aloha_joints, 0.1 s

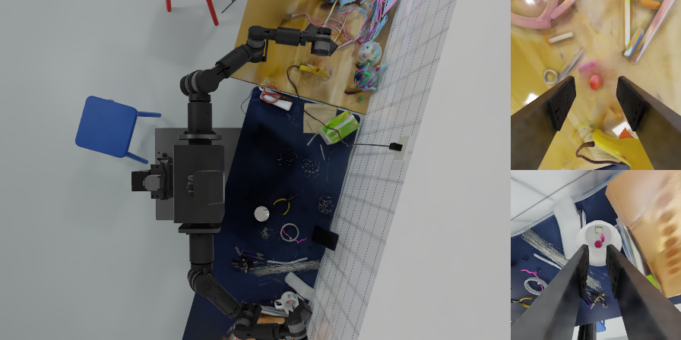R joints 160 -44 53 77 64 -121 -124, 381 -596 163, 2 0 -100, -64 -77 -1, 18. L joints -140 -53 129 -60 -46 88 -58, 518 619 63, 10 10 -99, 77 -64 1, 45. Camera 176 91 1990, 2 -3 -100, 100 -1 2
[-2.451, -0.921, 2.259, -1.049, -0.801, 1.541, -1.019, 0.53, 2.786, -0.760, 0.927, 1.350, 1.121, -2.112, -2.162, 0.21]

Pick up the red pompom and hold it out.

[-2.445, -0.920, 2.259, -1.052, -0.797, 1.536, -1.012, 0.53, 2.786, -0.760, 0.927, 1.350, 1.121, -2.112, -2.162, 0.19]
